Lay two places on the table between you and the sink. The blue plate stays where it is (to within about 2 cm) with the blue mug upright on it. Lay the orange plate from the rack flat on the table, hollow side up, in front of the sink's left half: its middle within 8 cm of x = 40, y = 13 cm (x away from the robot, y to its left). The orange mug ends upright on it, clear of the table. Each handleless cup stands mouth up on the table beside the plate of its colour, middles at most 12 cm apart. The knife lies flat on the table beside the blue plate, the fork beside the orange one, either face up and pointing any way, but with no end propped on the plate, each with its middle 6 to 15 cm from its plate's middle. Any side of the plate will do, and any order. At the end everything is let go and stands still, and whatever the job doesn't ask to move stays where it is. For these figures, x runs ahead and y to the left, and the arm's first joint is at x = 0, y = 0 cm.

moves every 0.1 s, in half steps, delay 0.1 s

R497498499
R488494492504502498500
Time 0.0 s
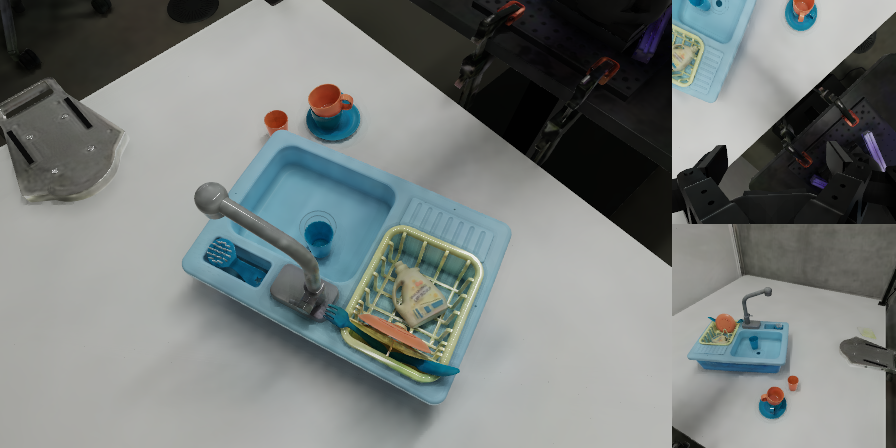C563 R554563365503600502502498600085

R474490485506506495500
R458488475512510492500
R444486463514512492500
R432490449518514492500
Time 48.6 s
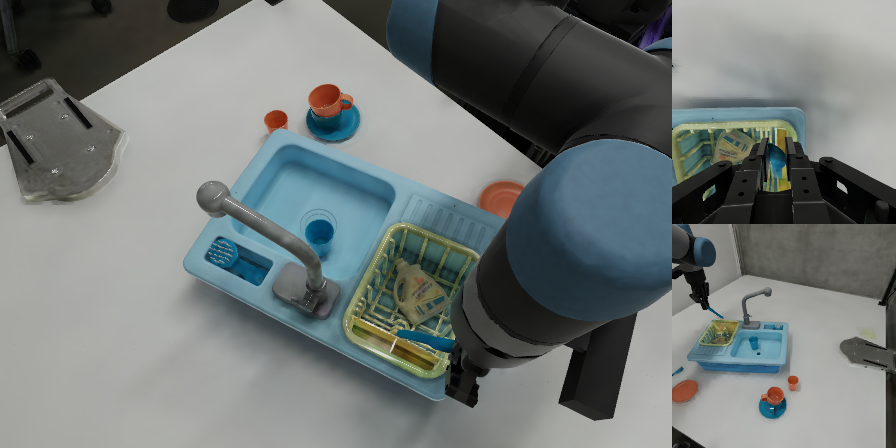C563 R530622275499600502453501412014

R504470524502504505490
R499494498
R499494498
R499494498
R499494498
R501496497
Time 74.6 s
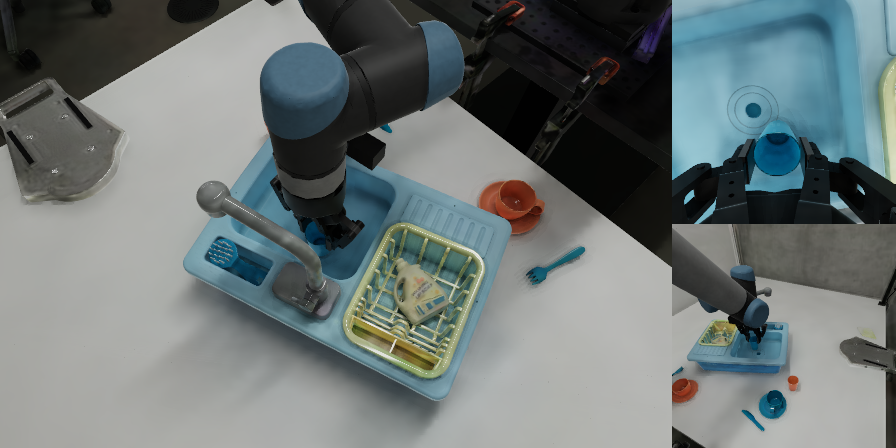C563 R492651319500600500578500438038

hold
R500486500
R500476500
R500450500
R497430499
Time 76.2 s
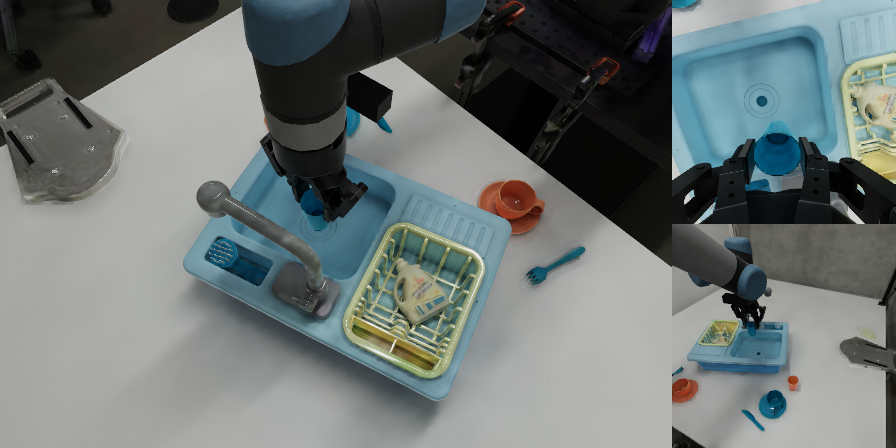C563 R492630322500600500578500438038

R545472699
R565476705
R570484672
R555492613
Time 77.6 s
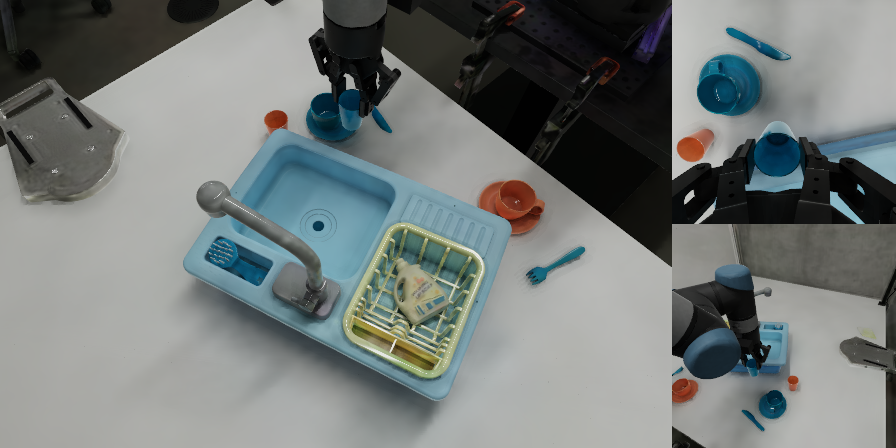C563 R504639365499600500578500438038

R514614502
R512556501
R505516502
R503504501
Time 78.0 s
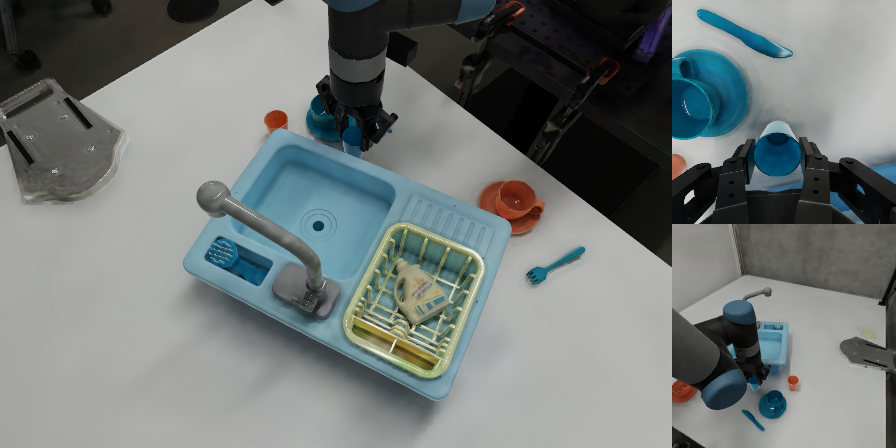C563 R505657365499600500578500438038

R503504501
R504504500
R504502500
R502504499
R500506500
R500506500
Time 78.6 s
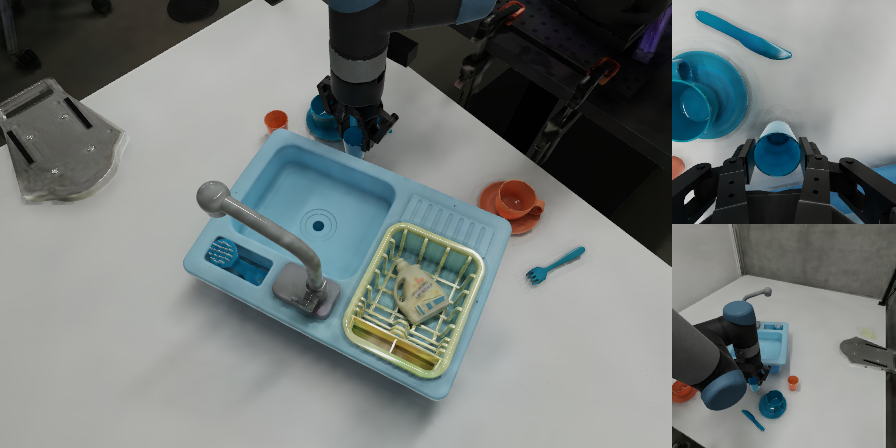C563 R506657365500600500578500438038

R500506500
R500506500
R500508500
R500506500
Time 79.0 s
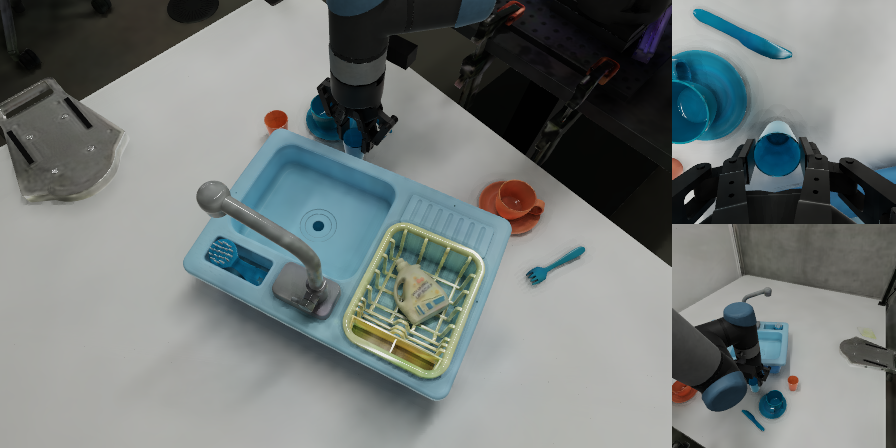C563 R506658365500600500578500438038

R500506500
R500506500
R500506500
R500506500
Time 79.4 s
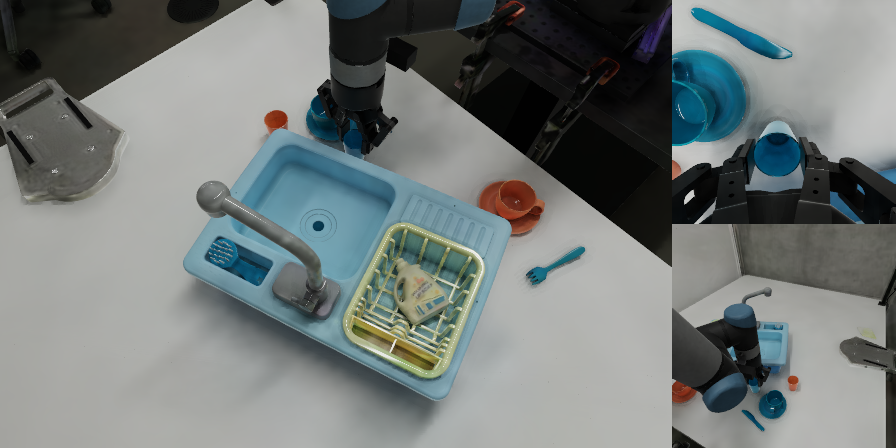C563 R506659365500600500578500438038

R500506500
R500504500
hold
hold
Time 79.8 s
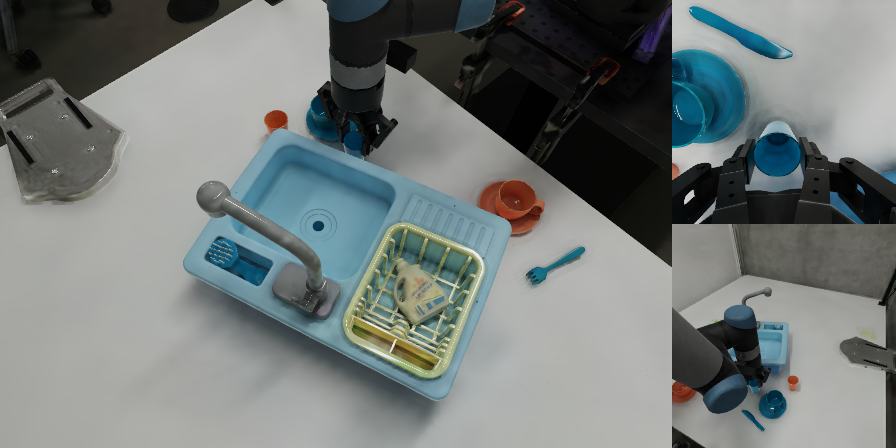C563 R506660365500600500578500438038

hold
R500500500500500500524
R500500500500500500524
R500500500500500500524
R500498500500500500519
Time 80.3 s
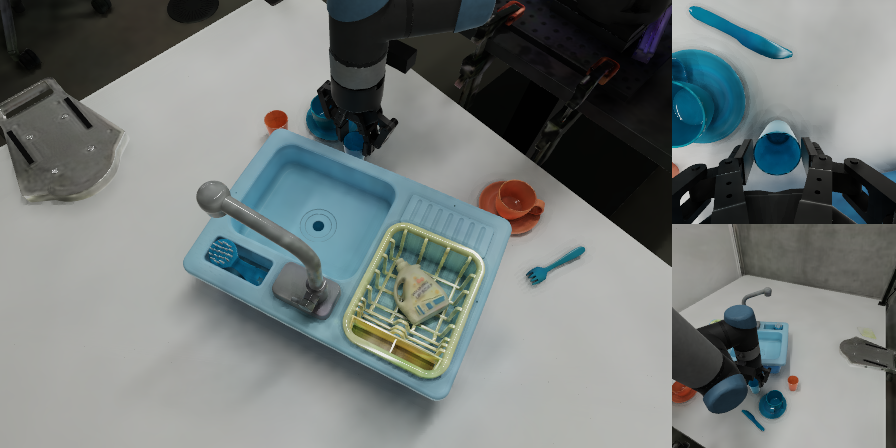C563 R506660365500600500578500438049

R500494500500500500507
R500490500
R500478500
R500466500
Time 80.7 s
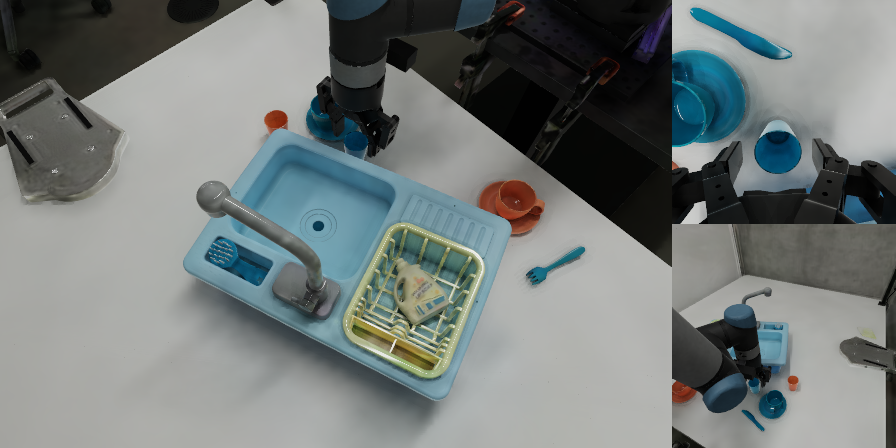C563 R506659366500600500578500438061

R500444500
R500430500
R468420525500492500500
R437422550500484500500
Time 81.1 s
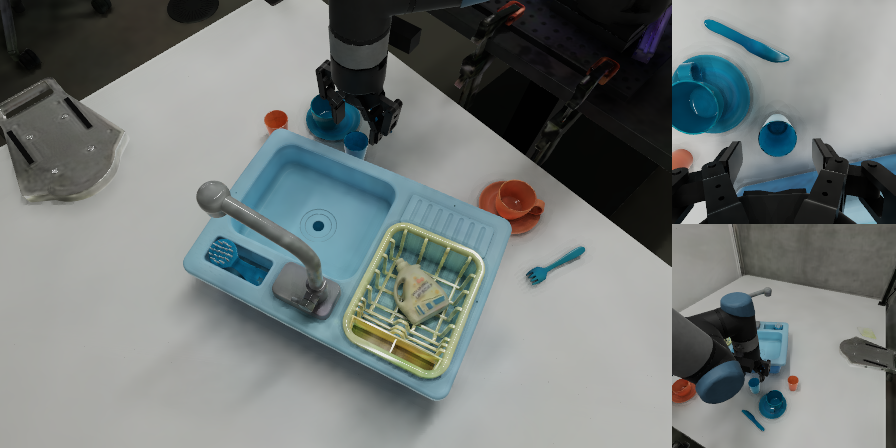C563 R506650366500600500579500438061

R443450543500486500500
R475476518
R497496499
hold
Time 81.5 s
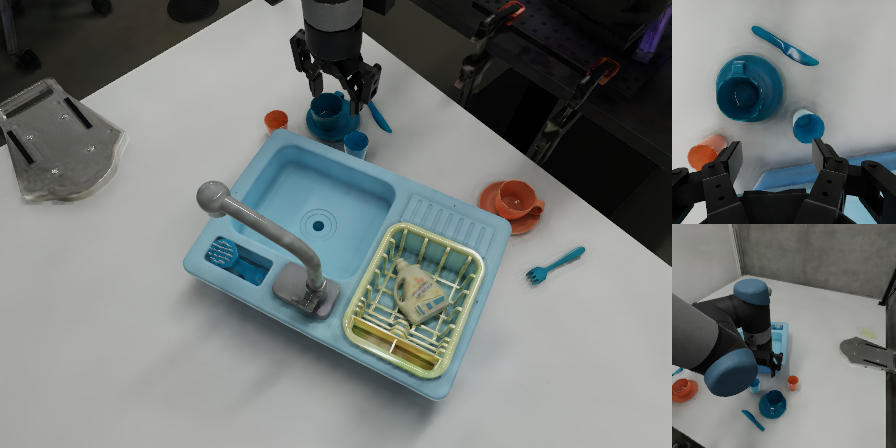C563 R498642372501600500583499444061

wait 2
R484504503500496500500
R442518508500484500500
R398540517500470500500
R372558526500460500500
R380564529500462500500
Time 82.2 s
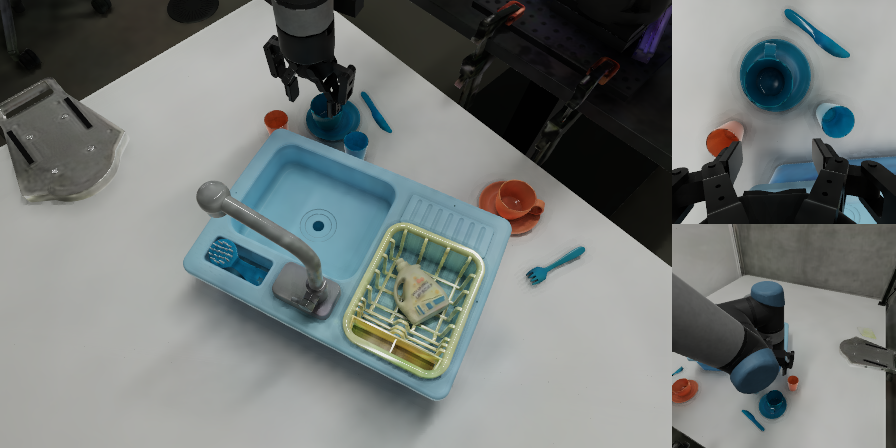C563 R486646374500600500589500454061

R417550524500474500500
R462528513500488500500
R492510506
R501504502
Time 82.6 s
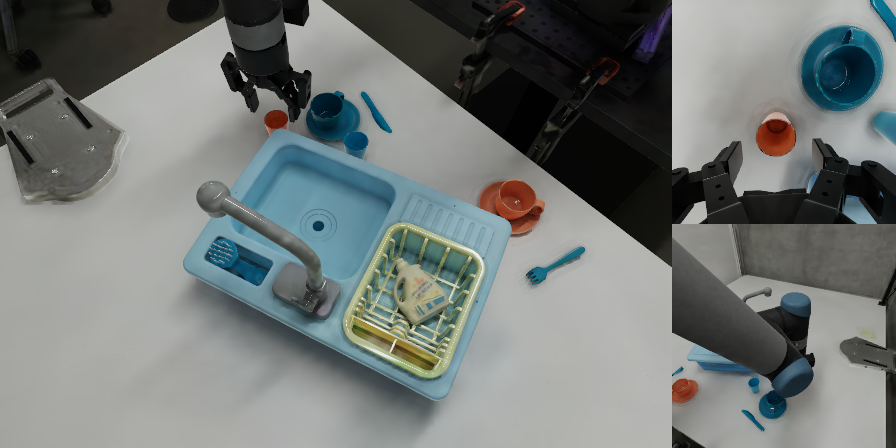C563 R472653377500600500595500468061

R501504502
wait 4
R501506502
R501510502
R501514502
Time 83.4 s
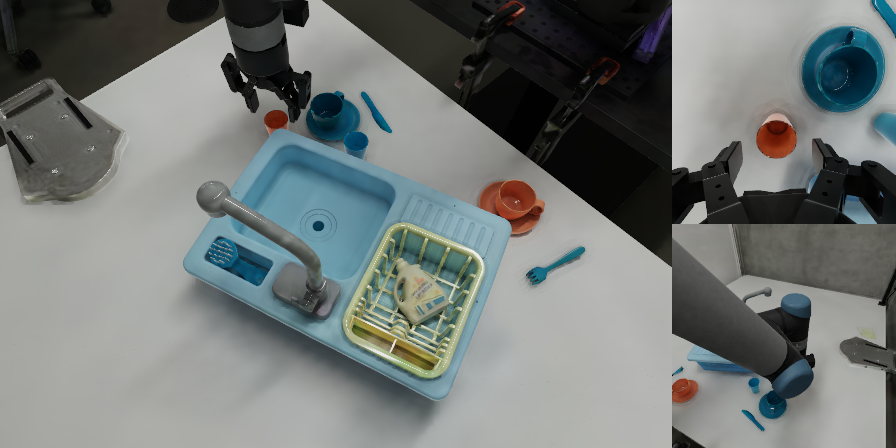C563 R472654377500600500595500468061

R501514502
R501512502
R501510502
R500510500
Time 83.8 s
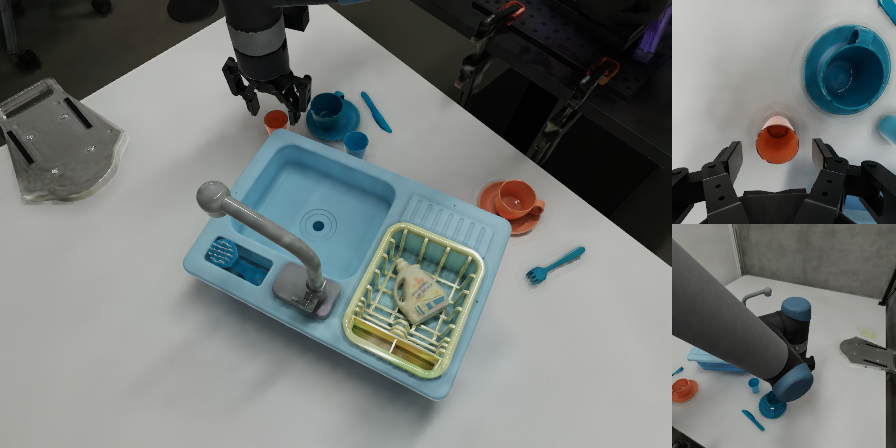C563 R472656378500600500595500468061

R500510500
R500508500
R500506500
R500506500
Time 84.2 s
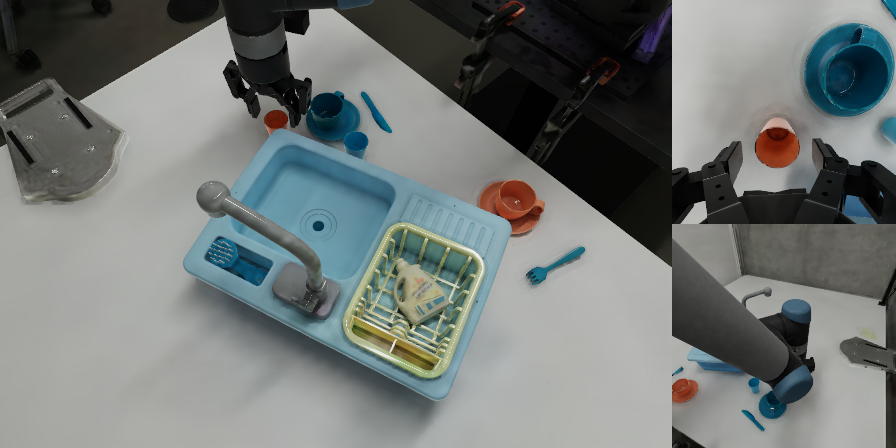C563 R472658378500600500595500468061

R500506500
R501506502
R501506502
R501506502
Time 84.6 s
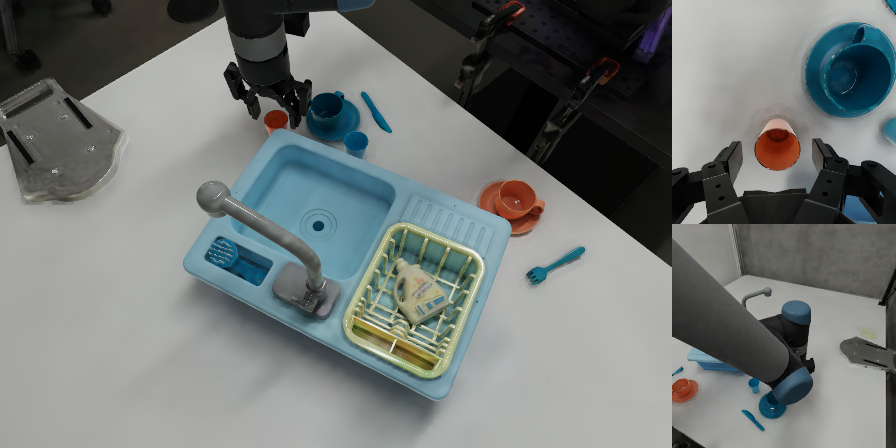C563 R472659378500600500595500468061

R502506499
R502506499
R502506499
R502508499
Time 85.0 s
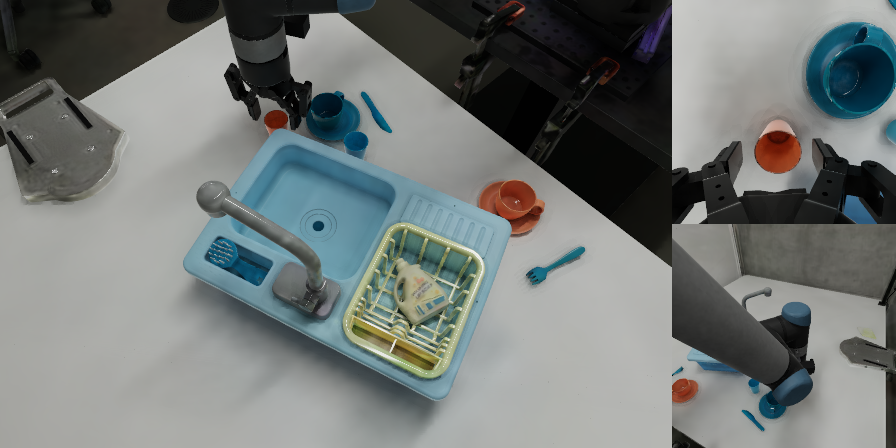C563 R472660378500600500595500468061

R500506500
R500504500
hold
hold
